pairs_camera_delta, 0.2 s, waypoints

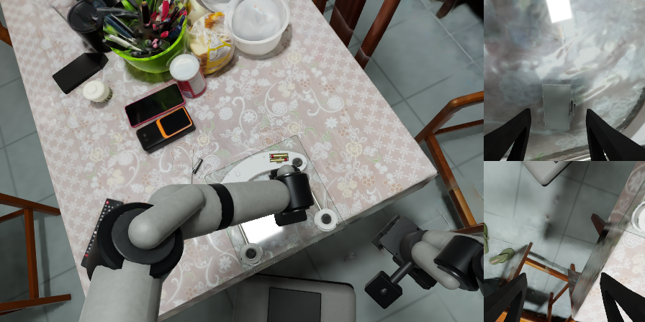R 300 176 623, 11 31 94, -69 -66 30, 66. L 103 99 785, 7 17 98, -22 -96 18, 47. Camera 809, -11 -31 -95

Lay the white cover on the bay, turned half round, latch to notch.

R: position x=+0 y=+0 z=+0 rotation rx=+0.1 ry=+0.1 rz=+0.1 grip=+1 | L: position x=+0 y=+1 z=+4 rotation rx=-0.2 ry=+0.1 rz=-0.1 grip=+2
